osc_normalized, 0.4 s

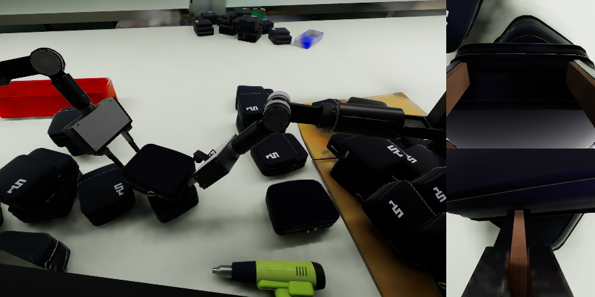R 450 131 120, -10 66 -75, 91 -25 -34, 0. L 505 328 133, -11 -38 -92, 96 -28 0, 61. Base. Head 6 47. Camera 132 8 612, 68 8 -73, 11 -99 0

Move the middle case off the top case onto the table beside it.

[0.010, -0.048, 0.063, -0.021, -0.013, -0.018, 1.00, 0.033, -0.036, 0.062, 0.009, -0.008, -0.017, -0.65, 0.000, 0.000, 0.023, 0.000, 0.000]
